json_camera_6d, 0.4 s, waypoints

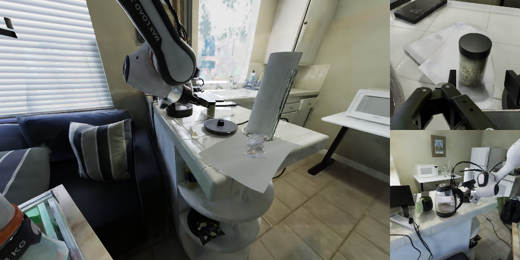R 40 -120 590, 67 14 73, 66 34 -67, 59. Camera 227, 3 -90 -43
{"arm": {"position": [0.040, -0.120, 0.590], "rotation": [0.342, -0.929, -0.138, 0.657, 0.341, -0.673], "gripper": 0.059}}

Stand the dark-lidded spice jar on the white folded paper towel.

{"done": true}
